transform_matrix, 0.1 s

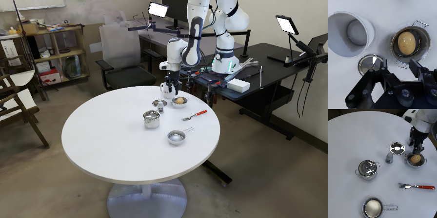R 410 -27 91, 0 0 -100, -13 99 0, 52. Camera 1220 1002 799, -49 -69 -54, -81 58 0
matrix: -0.992 -0.128 0.001 0.410 -0.128 0.992 -0.005 -0.027 0.000 -0.005 -1.000 0.091; gripper: 0.052

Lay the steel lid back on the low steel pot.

matrix: -0.934 0.358 0.000 0.454 0.358 0.934 0.000 -0.066 0.000 0.001 -1.000 0.089
